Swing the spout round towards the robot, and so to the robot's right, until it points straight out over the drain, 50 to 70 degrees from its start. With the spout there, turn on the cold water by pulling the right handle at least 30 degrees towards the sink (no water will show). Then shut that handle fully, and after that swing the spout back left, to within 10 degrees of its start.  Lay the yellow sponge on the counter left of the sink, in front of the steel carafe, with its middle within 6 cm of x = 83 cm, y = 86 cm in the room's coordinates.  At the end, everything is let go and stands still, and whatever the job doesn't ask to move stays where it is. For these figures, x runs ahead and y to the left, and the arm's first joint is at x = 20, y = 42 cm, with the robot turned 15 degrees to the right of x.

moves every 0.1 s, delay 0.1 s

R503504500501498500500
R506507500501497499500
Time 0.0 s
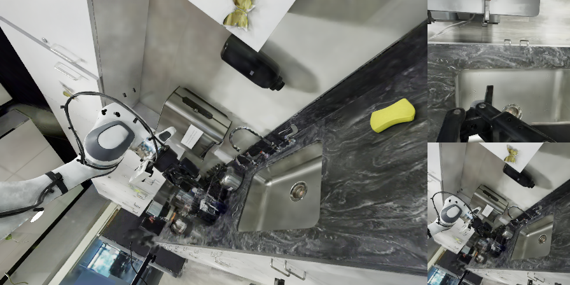C509 R431540375476597503422479559088e383462273

R516518501503492498500
R525528502504487496500
R539543502505481495500
R547554502506476493500
R554562502506471493500
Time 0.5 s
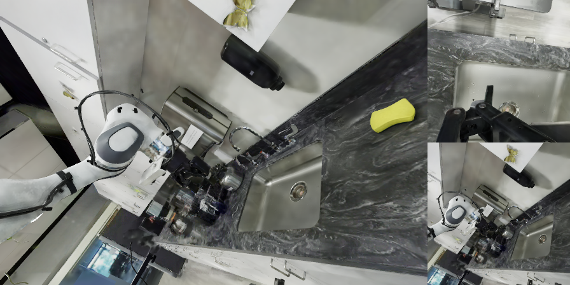C509 R436546375479598504416479551088e384462274

R556566503505468492500
R557567504504466492500
R557567505504465492500
R557567506503464492500
R559567506502463492500
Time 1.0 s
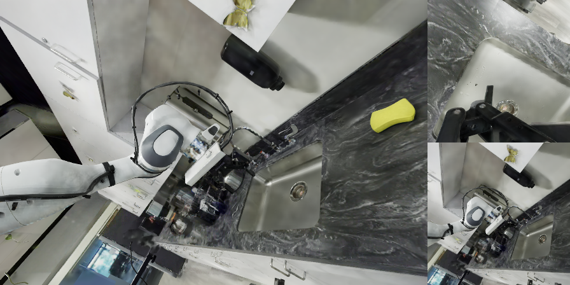C509 R455569376486599505402485515088e395459286

R563566506501464492500
R568565507500464492500
R575560509499466492500
R581557510499468493500
R587552510498471494500
